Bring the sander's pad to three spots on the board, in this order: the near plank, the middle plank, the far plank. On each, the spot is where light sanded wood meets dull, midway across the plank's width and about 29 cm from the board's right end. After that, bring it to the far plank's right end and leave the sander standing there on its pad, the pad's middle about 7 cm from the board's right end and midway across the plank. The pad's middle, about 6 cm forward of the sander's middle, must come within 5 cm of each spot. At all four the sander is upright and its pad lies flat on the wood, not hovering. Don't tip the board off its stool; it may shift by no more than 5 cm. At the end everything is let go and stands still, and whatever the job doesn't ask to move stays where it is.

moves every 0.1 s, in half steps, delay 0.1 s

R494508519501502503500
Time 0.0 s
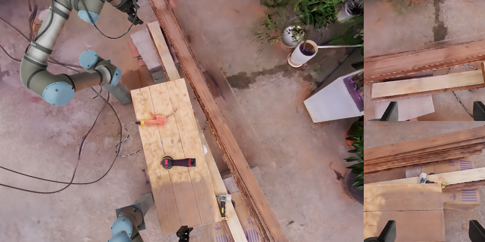C580 R518759162547588511523500403087 L451761436546588512524500403087

R489514537499502506500
R477532576498504512500
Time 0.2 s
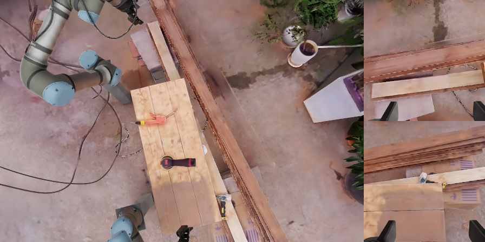C580 R518759164546588511522501402087 L451761436546588512524500403087

R469540599498506517500
R461550622498508520500
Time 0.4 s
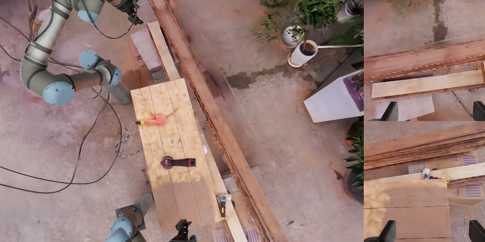C580 R516762171543590510521501402087 L451761436546588512524500403087

R460556624497508521500
R459560626496508520500
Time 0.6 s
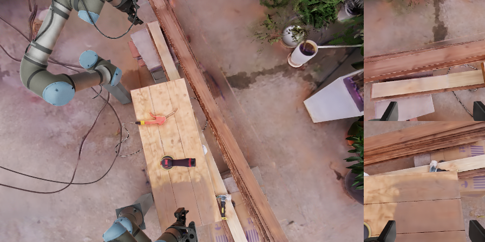C580 R512767182537592508518501402087 L451761436546588512524500403087

R461562627496508520500
R460564624496508520500
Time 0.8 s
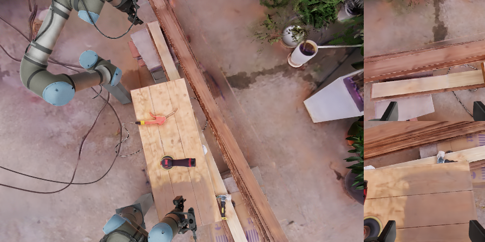C580 R509772193531595506515501401087 L451761436546588512524500403087

R461568622497508521500
R461570622498508520500
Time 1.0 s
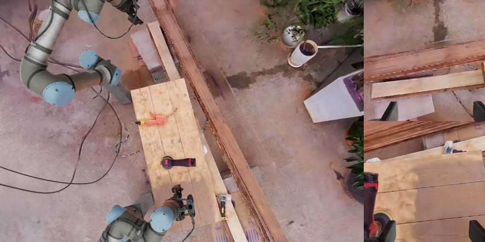C580 R505778204525597504513501401087 L451761436546588512524500403087

R462572620498508520500
R463578619497508521500
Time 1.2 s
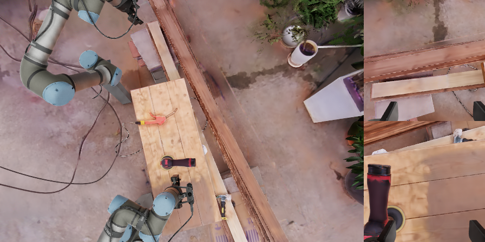C580 R501786218518598503510501400087 L451761436546588512524500403087

R463582614497508521500
R466582609498508520500
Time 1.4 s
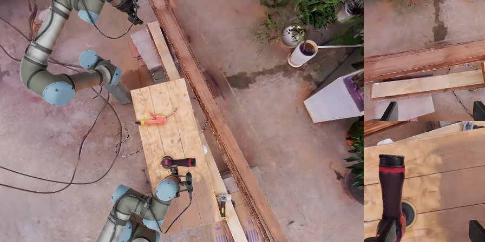C580 R498794228511599501507501400087 L451761436546588512524500403087

R467582603498508520500
R476568578499506515500
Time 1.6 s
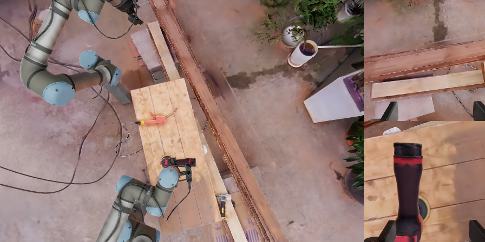C580 R495801237505600501504500400087 L451761436546588512524500403087

R482552558498504512500
R492524527
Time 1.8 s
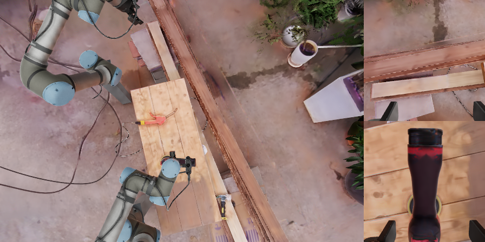C580 R493806242502600500503500400087 L451761436546588512524500403087

R496512512
hold
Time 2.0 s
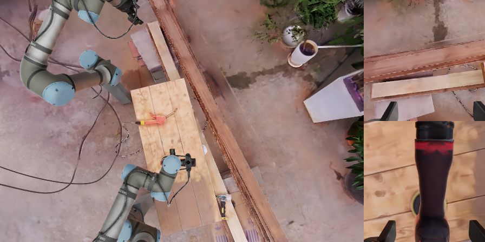C580 R492808244499600499503499400087 L451761436546588512524500403087

hold
R500506500
R500514500
R501520498
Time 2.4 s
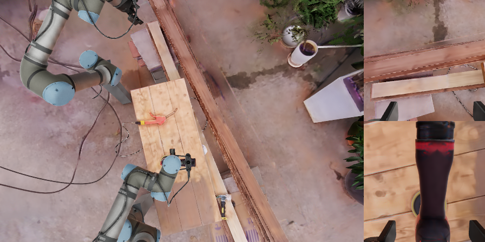C580 R492809244500600500503500400087 L451761436546588512524500403087

R502522496500502500500
R502524496
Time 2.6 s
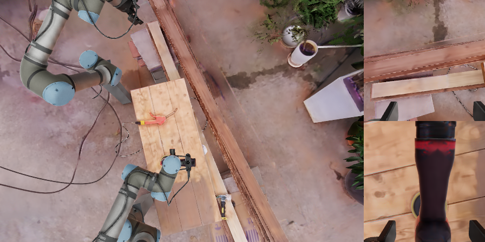C580 R492811244500600500503500400087 L451761436546588512524500403087

R502524496
R502524496
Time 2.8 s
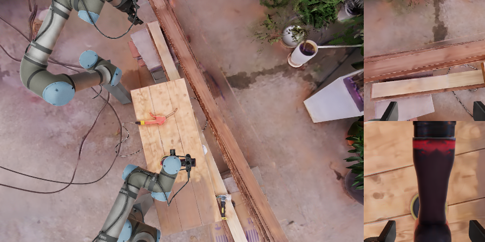C580 R492812244500600500502500400087 L451761436546588512524500403087

R502524496
R500518496
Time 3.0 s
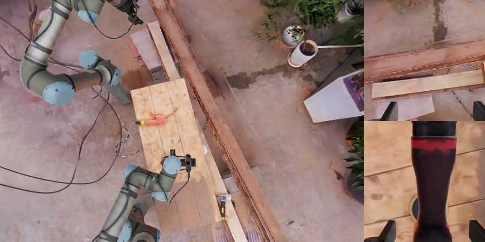C580 R493814244500600500502500400087 L451761436546588512524500403087

R501518498
R501520498
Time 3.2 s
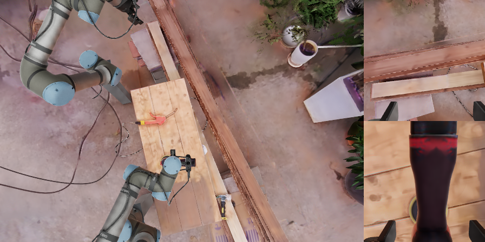C580 R493816243500600500502500400087 L451761436546588512524500403087

R500524500
R500524500
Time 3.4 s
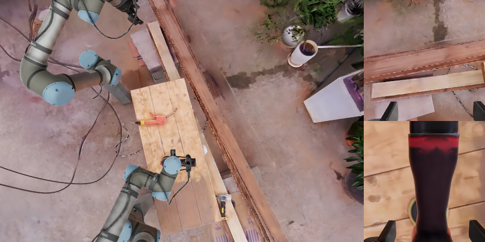C580 R493818243500600500502500400087 L451761436546588512524500403087

R500524500
R500524500
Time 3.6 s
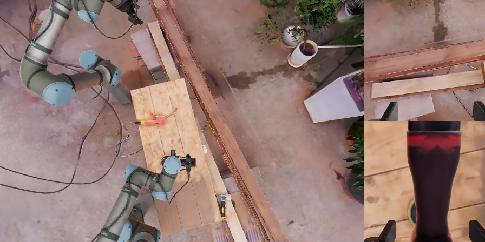C580 R493820243500600500502500400087 L451761436546588512524500403087

R500524500
R500524500
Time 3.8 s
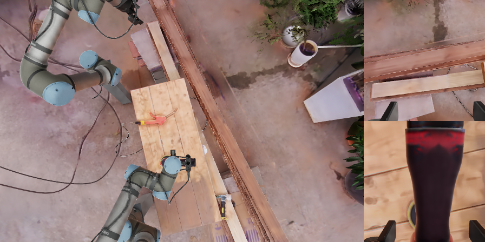C580 R493822243500600500502500400087 L451761436546588512524500403087

R500518500
R501510498
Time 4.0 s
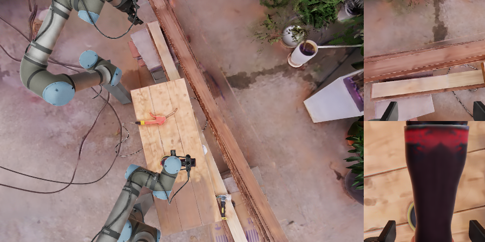C580 R493824243500600500502500400087 L451761436546588512524500403087

R500502500
hold
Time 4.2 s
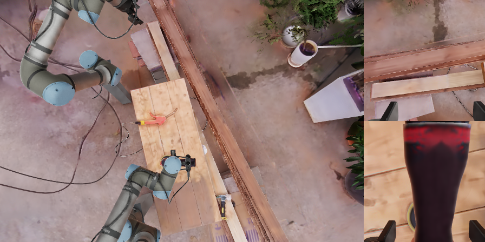C580 R493824243500600500502500400087 L451761436546588512524500403087

hold
R500502500500502500460
R499502497500502500460
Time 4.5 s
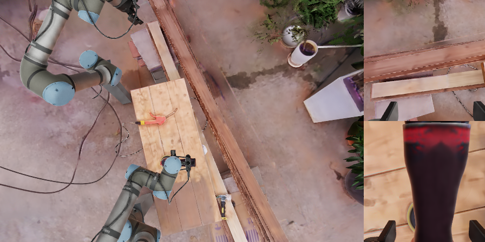C580 R493824243500600500502500400087 L451761436546588512524500403087

R499502497500502500460
R500500500500500500460
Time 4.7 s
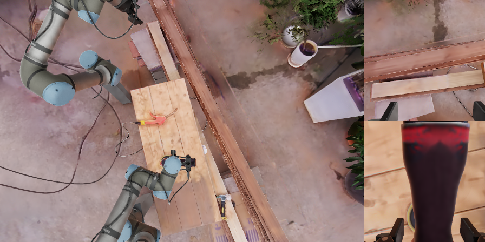C580 R493825243500600500501500400055 L451761436546588512524500403087

R500498500500500500460
R500498500500500500460
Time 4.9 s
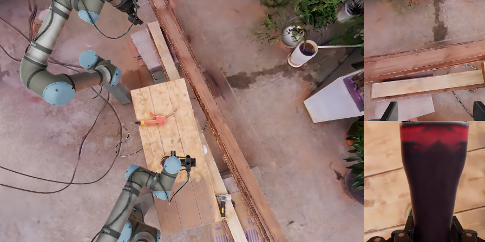C580 R493825243500600500501500400044 L451761436546588512524500403087

R500498500500500500460
R500498500500500500460
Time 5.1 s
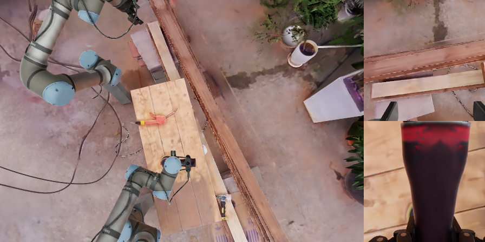C580 R493825243500600500501500400042 L451761436546588512524500403087

R502484496500500500460
R501470494
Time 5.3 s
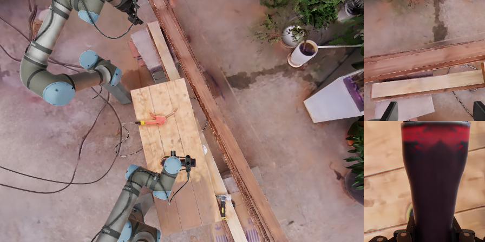C580 R493824243499600499501499400042 L451761436546588512524500403087

R504464463
R503472436
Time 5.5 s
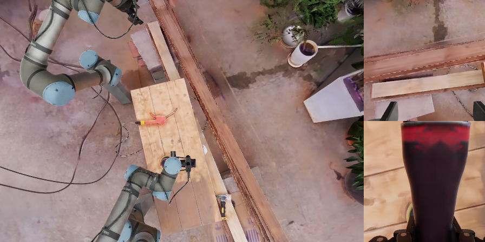C580 R493821241499600499501499400042 L451761436546588512524500403087

R499484402
R493494391
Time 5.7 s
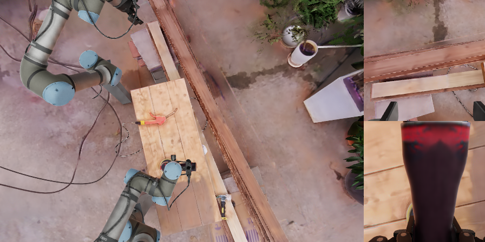C580 R493819235500600499501499400042 L451761436546588512524500403087

R483500384
R474500388
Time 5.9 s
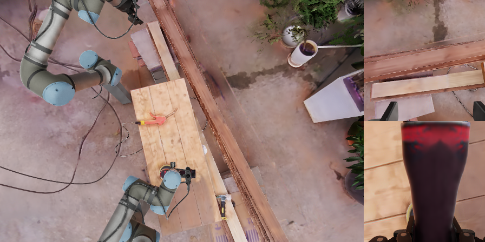C580 R492819223499600499501499400042 L451761436546588512524500403087

R466504404
R462508420
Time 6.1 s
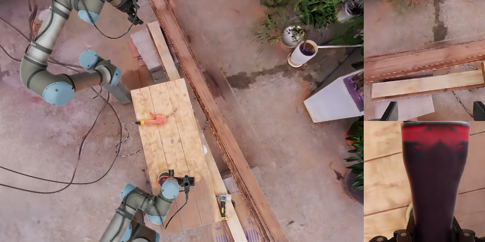C580 R489819215499600499501499400042 L451761436546588512524500403087

R470518450
R480524471
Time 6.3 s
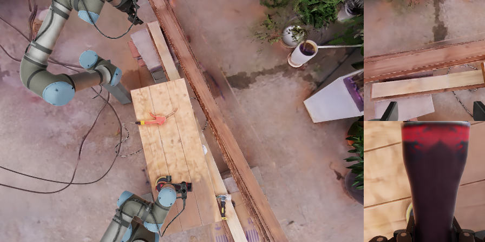C580 R486820209500600500501500400042 L451761436546588512524500403087

R491524491
R496520498
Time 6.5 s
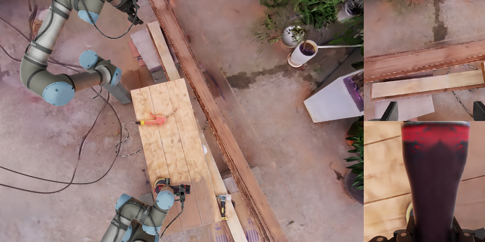C580 R484822206499600499501499400042 L451761436546588512524500403087

R499512502
R499512502
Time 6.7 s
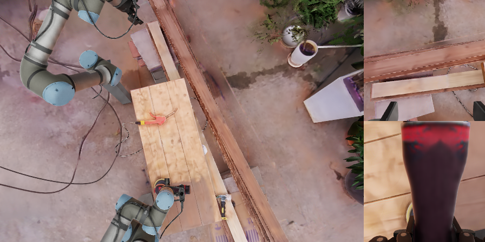C580 R484824206500600500501500400042 L451761436546588512524500403087

R500506500
R500504500
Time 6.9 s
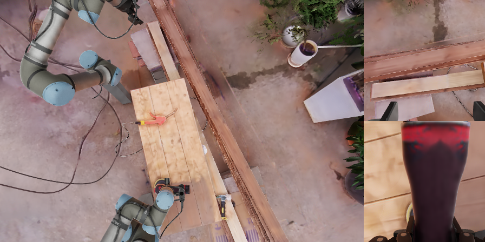C580 R484824206500600500501500400042 L451761436546588512524500403087

hold
hold
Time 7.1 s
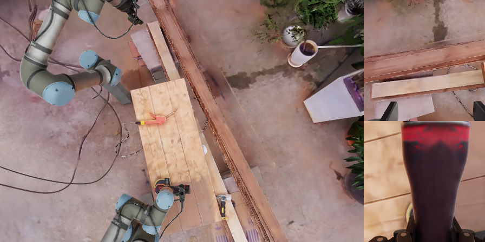C580 R484824206500600500501500400042 L451761436546588512524500403087

hold
R500502500
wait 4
R500502500
R500504500
hold
hold
hold
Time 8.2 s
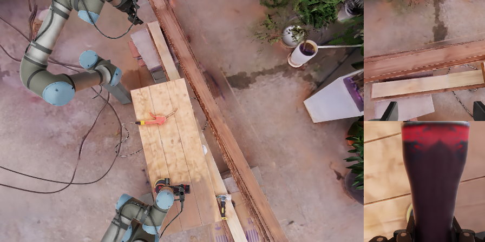C580 R484825206500600500501500400042 L451761436546588512524500403087

hold
R504488500
R508474502
R543466509
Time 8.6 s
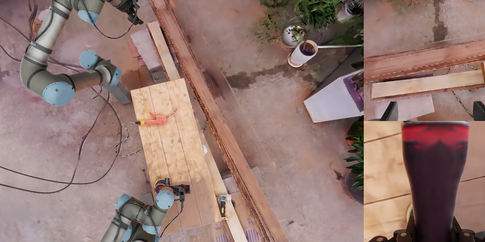C580 R485824206500600500501500400042 L451761436546588512524500403087

R572470519
R607484526
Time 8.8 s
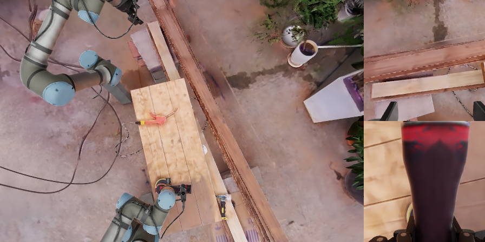C580 R491820208499600499501499400042 L451761436546588512524500403087

R614492530
R610502528
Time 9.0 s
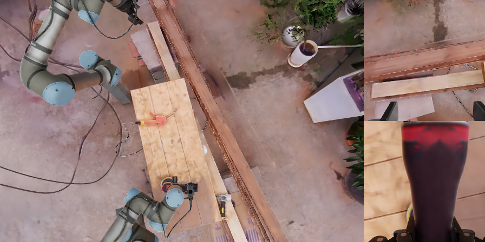C580 R498820210499600499501499400042 L451761436546588512524500403087

R596506525
R562514516
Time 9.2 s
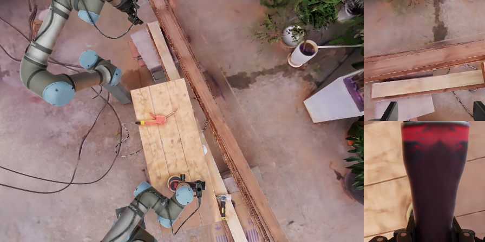C580 R508820212499600499501499400042 L451761436546588512524500403087

R540520510
R514520503
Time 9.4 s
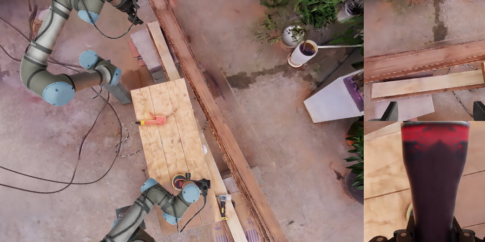C580 R513822214499600499501499400042 L451761436546588512524500403087

R508518502
R500512500
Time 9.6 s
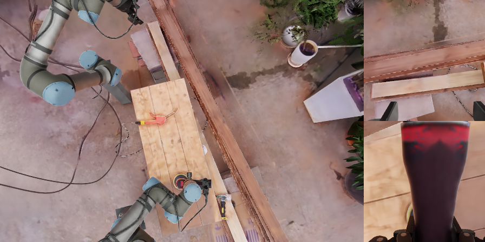C580 R514824214500600500501500400042 L451761436546588512524500403087

R500510500
R500506500
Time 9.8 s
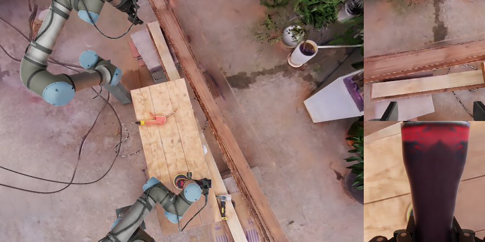C580 R514824214500600500501500400042 L451761436546588512524500403087

hold
hold
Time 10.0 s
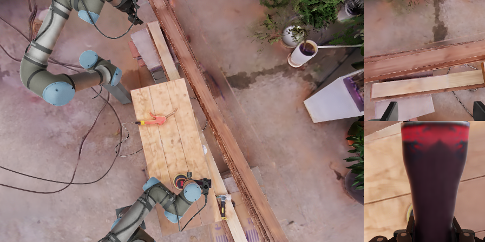C580 R515825214500600500501500400042 L451761436546588512524500403087

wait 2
R504488500
R508472502
R543466509
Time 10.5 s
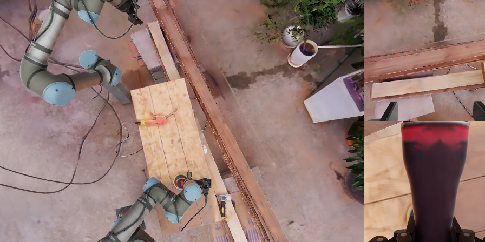C580 R515824214500600499501499400042 L451761436546588512524500403087

R572470519
R607484526
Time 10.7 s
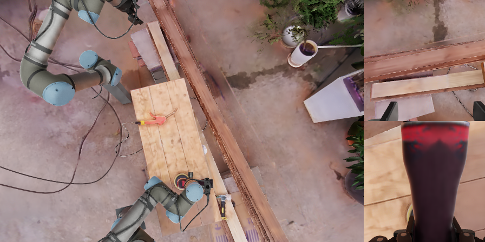C580 R518821215499600499501499400042 L451761436546588512524500403087

R615492528502500501490
R610502528
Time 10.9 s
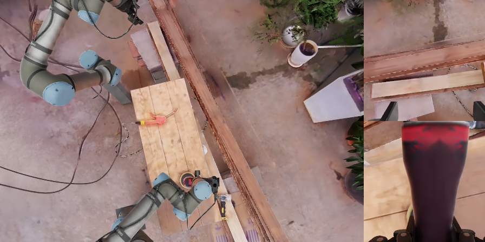C580 R531820218499600500501500400042 L451761436546588512524500403087

R594506524
R560516515
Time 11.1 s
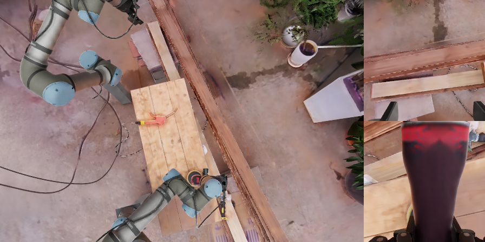C580 R540820220499600500501500400042 L451761436546588512524500403087

R539522508
R514522503
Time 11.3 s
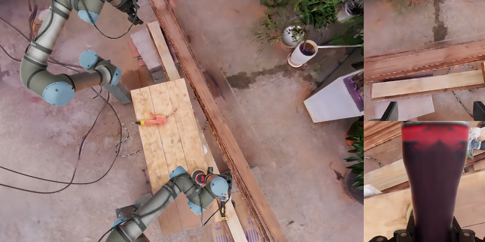C580 R544822221499600500501500400042 L451761436546588512524500403087

R508516502
R502510501
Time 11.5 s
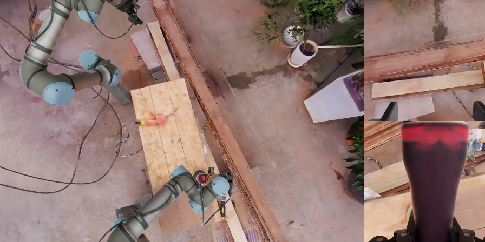C580 R545824221499600500501500400042 L451761436546588512524500403087

R500510500
R500506500
